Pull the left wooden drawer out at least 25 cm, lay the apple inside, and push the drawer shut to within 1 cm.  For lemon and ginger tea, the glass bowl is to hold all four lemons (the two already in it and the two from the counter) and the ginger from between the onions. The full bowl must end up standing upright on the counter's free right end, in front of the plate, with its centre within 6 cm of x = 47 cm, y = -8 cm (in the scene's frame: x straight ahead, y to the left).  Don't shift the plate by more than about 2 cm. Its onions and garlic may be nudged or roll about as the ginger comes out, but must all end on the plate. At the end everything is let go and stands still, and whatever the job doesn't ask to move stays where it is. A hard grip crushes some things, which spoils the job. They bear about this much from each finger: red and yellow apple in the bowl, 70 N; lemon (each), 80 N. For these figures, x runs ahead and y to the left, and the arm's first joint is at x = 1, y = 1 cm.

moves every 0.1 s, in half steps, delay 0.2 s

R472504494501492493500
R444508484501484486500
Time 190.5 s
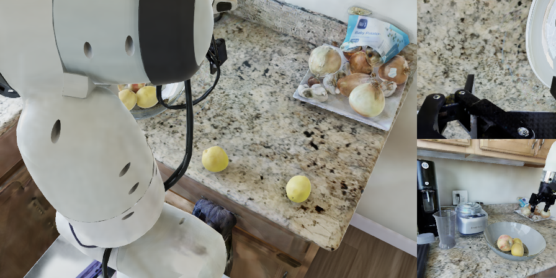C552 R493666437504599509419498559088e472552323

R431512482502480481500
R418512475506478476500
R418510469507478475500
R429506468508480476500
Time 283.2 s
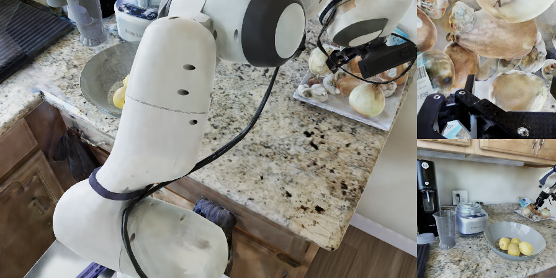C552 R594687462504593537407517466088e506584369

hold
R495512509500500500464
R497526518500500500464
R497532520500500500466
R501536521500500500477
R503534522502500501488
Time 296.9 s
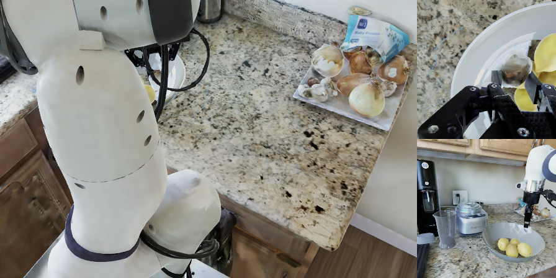C552 R465679443501600498403501474036e469556339

R494534508505496504490
R495530506505496504490
R497528508505496504490
R498530506505496504490
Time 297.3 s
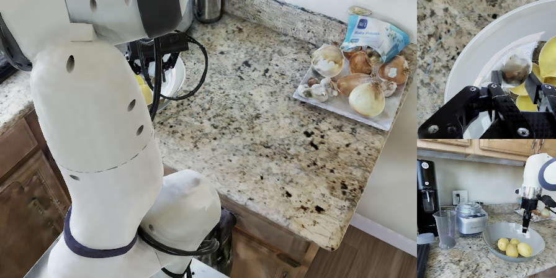C552 R465685444502600498403501475036e466558343

R498530506505496504490
R498532506505496504490
R498528506505496504490
R499522504505496504490
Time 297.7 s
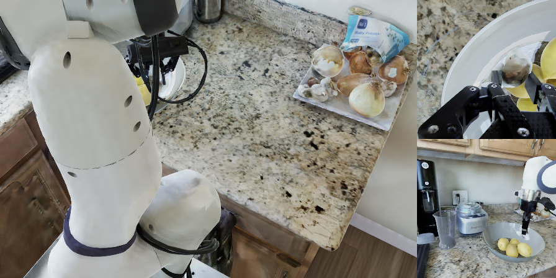C552 R464687444501600498403501475036e465559344

R499516504506496502490
R501512506505496504490
R499510504505496504490
R499510504505496504490
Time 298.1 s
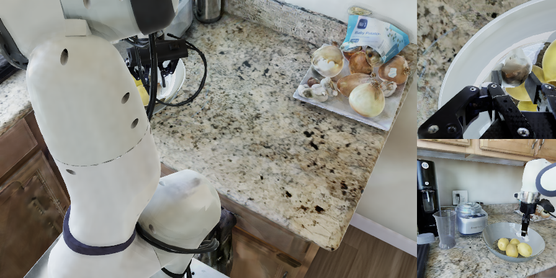C552 R464689444502600498403501474036e464559345

R502510504
R502506501
R503504500
hold
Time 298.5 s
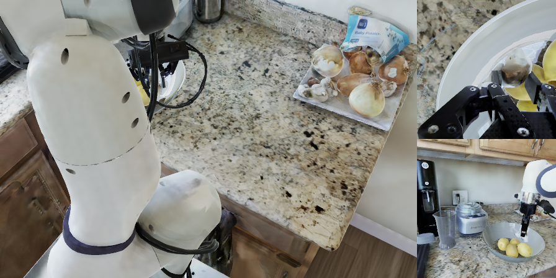C552 R464690445500600499404500473036e464559346

hold
hold
hold
R500498500500500500524
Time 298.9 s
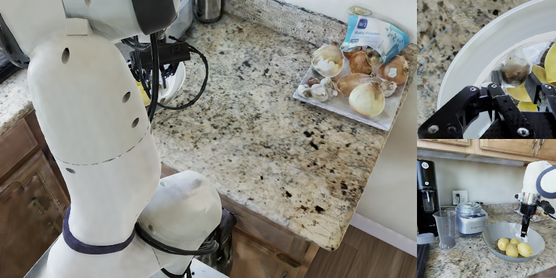C552 R464691445500600500404500473036e464559346

R500498500500500500524
R500498500500500500524
R500496500500500500518
R507460498500500500508
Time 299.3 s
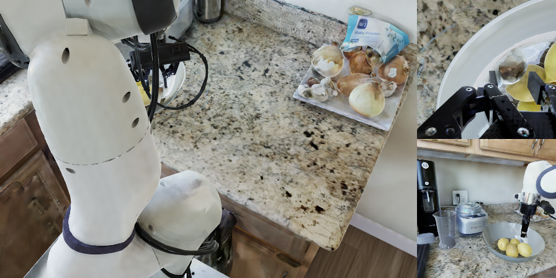C552 R464691445500600500404500473047e464559346

R515424494
R523418487501510508500
R532424479501522516500
R534448473499534524500
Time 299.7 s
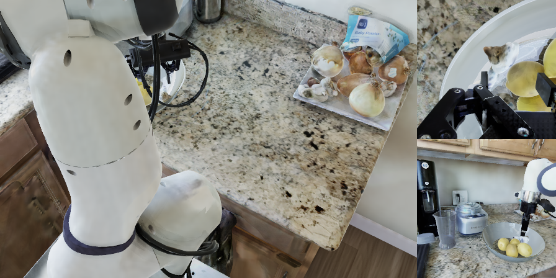C552 R465687445499600501404500472060e465558344

R530470468497540530500
R525484464496542532500
R525490464497540533500
R525494464499538534500
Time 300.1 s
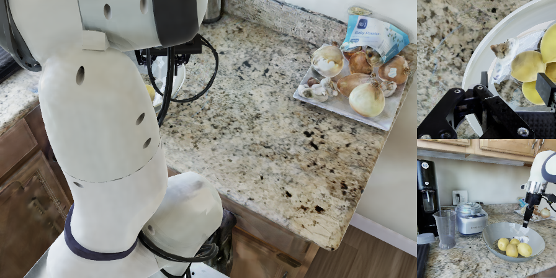C552 R470679445488599504401489487060e471556338

R527496465499538534500
R530498468500538536500
R530498470502538534500
R529498472503536532500
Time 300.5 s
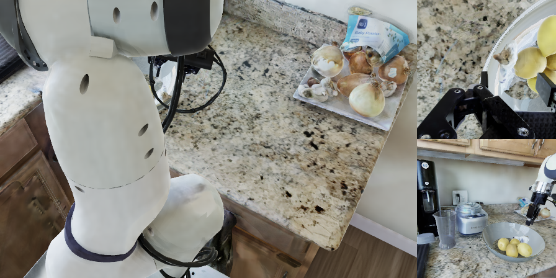C552 R475679441473596508404472508060e475555336

R525498474502532530500
R518496476502526524500
R508494483501518518500
R504492485501514516500
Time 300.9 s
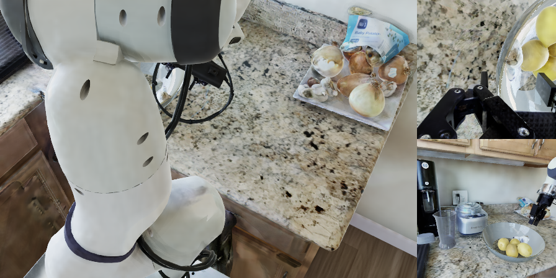C552 R480680439461591516413458525060e478554334

R503492487501514516500
R505494486501514518500
R509494485501516518500
R508494483501514516500
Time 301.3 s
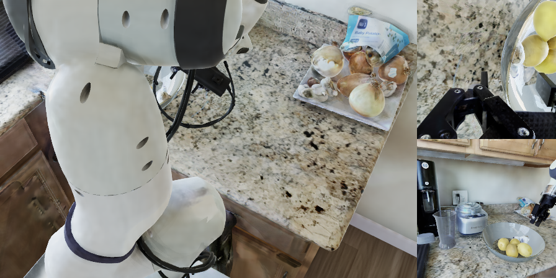C552 R482681437457588521418452532060e479554333

R503492487500508513500
R495490491500502510500
R491488493499500507500
R489488494499498507500
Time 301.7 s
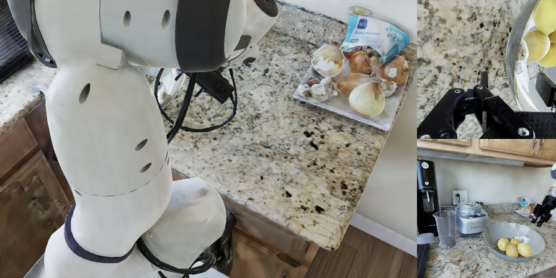C552 R485681436454585524423448538060e480554332

R489488494499498507500
R492490494
R495492496
R497496498
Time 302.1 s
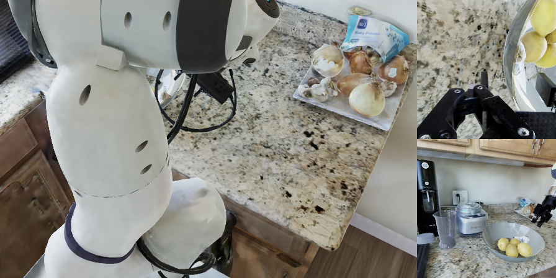C552 R484681436452585524424447538060e480554332

hold
hold
hold
hold
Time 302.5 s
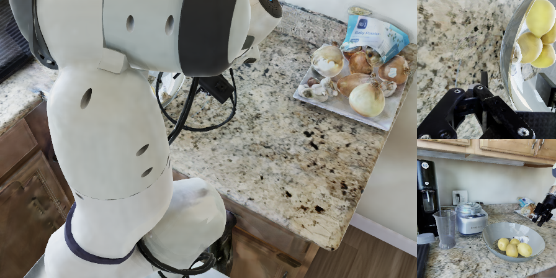C552 R483680435451584524425445537060e481554331

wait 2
R489522507
R479540514
R474556518
R475566519
R483564519498500493500
R494550521499500492500
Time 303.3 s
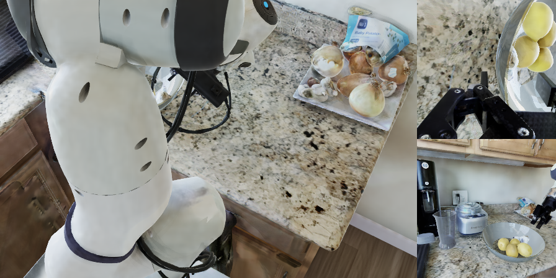C552 R479683436448582525427443537060e479554334

R500540523499502492500
R502532524501502493500
R502530524501502493500
R500530523501502493500
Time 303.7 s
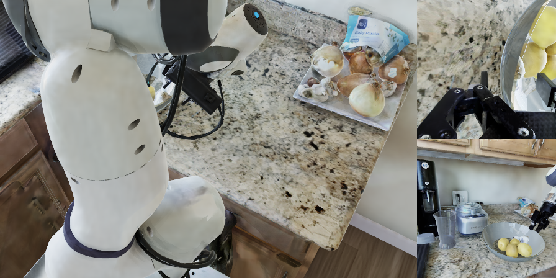C552 R476689436448582524426443537060e475556339

R500532523501502493500
R498532522501502493500
R500532520499502492500
R503526520499502492500
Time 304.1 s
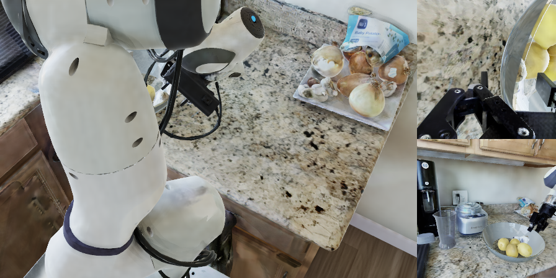C552 R475691437448582524427443537060e474557342

R507522518499502492500
R508516519501502493500
R509514517501502493500
R509514515499502494500
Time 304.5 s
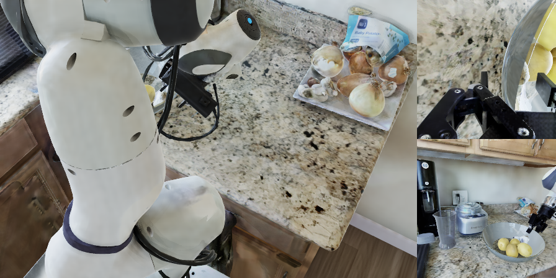C552 R474693438449583524426444537060e473558344

R506512512
R504510508
R504506505
R503502502
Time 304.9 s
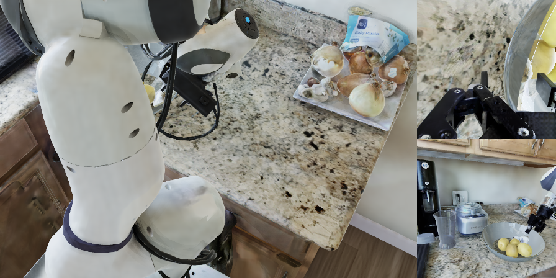C552 R474694439451584524425445537060e472558345

hold
R501496498
R501496498
R500496497
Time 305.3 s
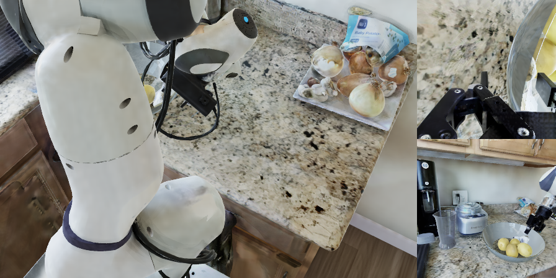C552 R475695440452584524424446537060e471559346

R497496498
R497496498
R497496498
R497496498
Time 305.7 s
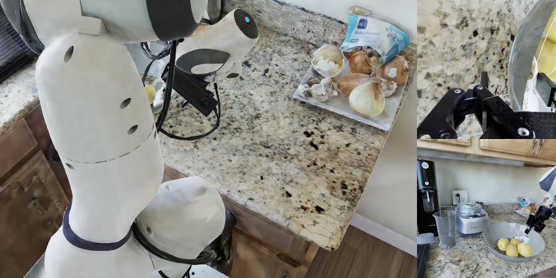C552 R475695440452584524425446538060e471559346

R497496498
R497496498502500501460
R497496498502500501460
R497496498502500501460
R498498496500500500460
R498498496500500500463
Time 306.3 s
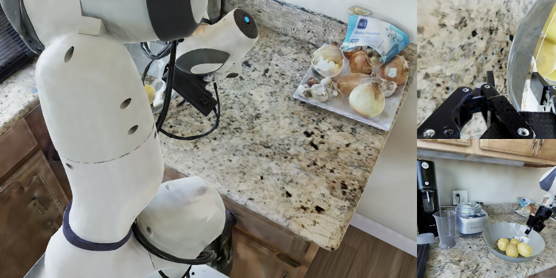C552 R475695440452584524425446538042e471559346

R499500494500500500474
R501500496500500500484
R500500497500500500490
R500496503502498501491
